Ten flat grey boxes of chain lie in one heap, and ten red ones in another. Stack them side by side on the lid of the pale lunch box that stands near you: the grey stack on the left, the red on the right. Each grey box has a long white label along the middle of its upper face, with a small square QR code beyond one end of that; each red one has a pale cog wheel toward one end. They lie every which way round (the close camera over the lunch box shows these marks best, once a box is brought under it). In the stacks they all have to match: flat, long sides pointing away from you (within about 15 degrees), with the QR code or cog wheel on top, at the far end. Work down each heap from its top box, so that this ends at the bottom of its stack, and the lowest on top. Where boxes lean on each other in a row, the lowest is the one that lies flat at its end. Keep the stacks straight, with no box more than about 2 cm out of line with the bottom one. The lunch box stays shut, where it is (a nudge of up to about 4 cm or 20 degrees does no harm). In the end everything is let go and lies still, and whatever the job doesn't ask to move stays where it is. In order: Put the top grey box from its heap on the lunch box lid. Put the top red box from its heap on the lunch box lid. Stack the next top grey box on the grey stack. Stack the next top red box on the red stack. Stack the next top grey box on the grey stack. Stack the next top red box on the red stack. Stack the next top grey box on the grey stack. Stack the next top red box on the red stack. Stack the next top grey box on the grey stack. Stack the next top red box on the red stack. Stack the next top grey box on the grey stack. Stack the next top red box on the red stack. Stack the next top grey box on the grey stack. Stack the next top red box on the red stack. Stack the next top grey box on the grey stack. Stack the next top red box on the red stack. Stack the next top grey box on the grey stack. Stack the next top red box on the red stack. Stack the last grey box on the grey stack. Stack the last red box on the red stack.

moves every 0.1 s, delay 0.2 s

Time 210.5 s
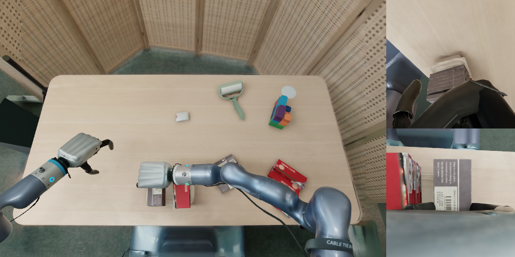C570 R466690268496594466400495497043e568624245 L423673287543588481540500591076e371592202

R500502499
hold
hold
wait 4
R500501499500500500523
R500501499500500500523
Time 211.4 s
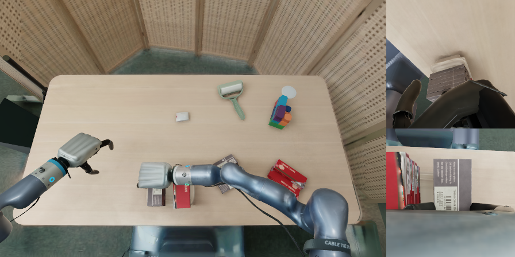C570 R466691268496594466400494498043e567625245 L423673287543588481540500591076e371592202

R500501499500500500512
R500500500500500500505
hold
hold
hold
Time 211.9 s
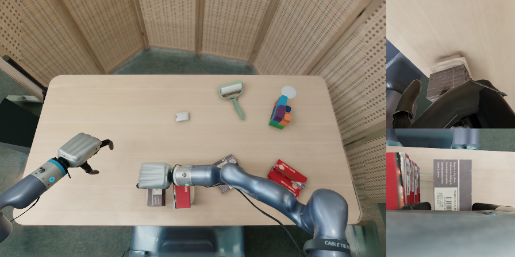C570 R466691267496594465400495498054e568624244 L423673287543588481540500591076e371592202

R500489500
R500479500
R516473503501502499500
R534474505500505499500
R551486507498512498500
R560497507496519498500
R564504506493526497507
